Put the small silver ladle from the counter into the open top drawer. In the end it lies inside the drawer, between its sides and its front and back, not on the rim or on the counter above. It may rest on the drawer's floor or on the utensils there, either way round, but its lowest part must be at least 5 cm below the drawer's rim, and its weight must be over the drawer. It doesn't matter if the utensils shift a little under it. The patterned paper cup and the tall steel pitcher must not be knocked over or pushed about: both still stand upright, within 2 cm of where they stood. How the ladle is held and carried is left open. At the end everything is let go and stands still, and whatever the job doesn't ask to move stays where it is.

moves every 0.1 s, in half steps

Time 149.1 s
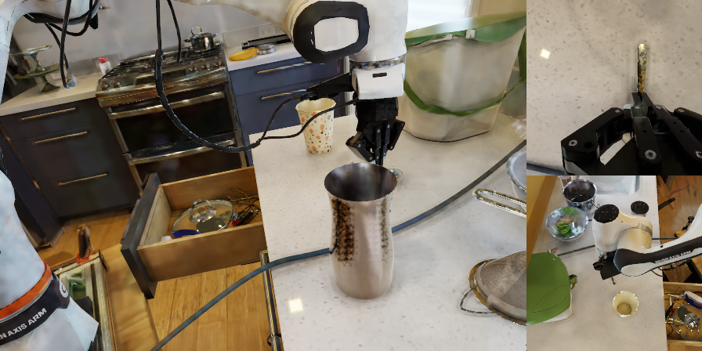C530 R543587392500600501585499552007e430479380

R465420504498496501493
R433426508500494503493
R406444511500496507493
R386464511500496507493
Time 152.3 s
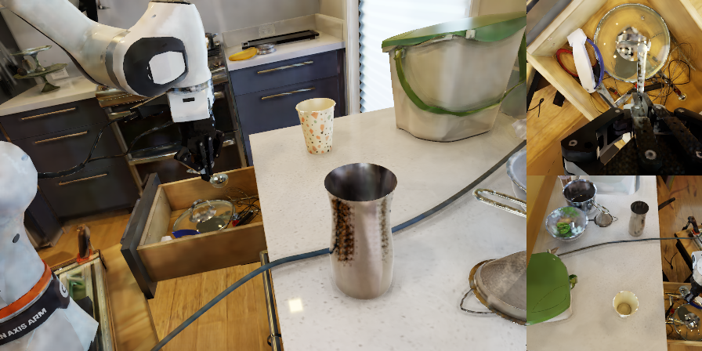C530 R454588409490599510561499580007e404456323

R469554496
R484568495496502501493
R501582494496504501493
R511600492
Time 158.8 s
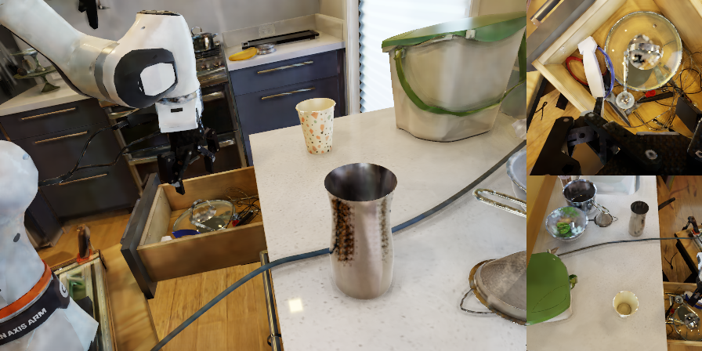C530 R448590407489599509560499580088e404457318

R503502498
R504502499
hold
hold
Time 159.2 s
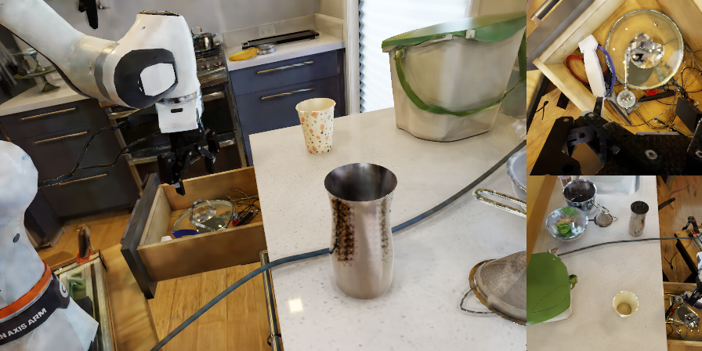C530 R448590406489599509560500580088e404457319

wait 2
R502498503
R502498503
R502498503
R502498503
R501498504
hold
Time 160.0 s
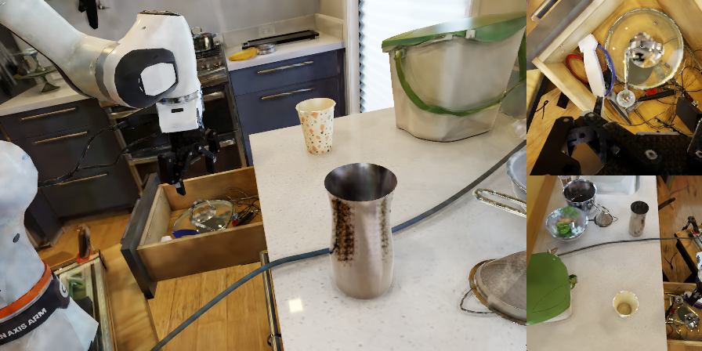C530 R449590407489599508560500580088e404457319

hold
hold
hold
hold
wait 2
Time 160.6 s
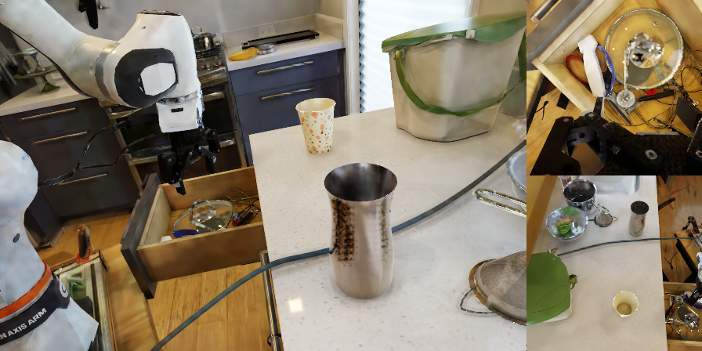C530 R449590407489599508561500580088e404457319

done
